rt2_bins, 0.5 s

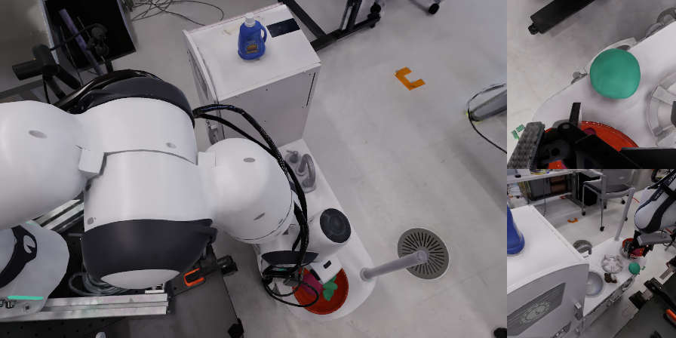R 517 -131 99, -19 2 -98, 46 89 -7, 85. Camera 379 -239 1046, 14 39 -91, 94 -34 0

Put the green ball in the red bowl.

0 123 135 125 129 131 127 8
